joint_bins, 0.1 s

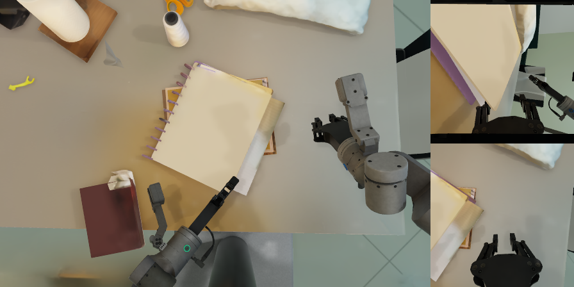R joints 43 66 -68 -121 106 34 -51, 414 -207 111, 52 11 -85, 22 -98 0, 25. L joints 43 16 21 -124 -85 12 12, 270 4 77, 71 -58 -40, 31 -25 92, 60. Camera 295 -4 861, 9 5 -99, 0 -100 -5

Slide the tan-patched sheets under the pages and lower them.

128 128 128 128 128 128 128 91 127 126 129 129 130 126 132 211
